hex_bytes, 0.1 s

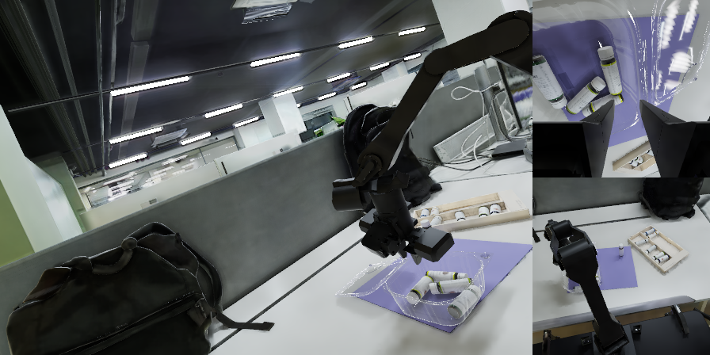R 209 310 614, 11 94 31, -37 -26 89, 29. Camera 398, -2 6 100, 93 38 0

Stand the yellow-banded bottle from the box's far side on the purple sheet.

8457DA7FC8217DB769A93
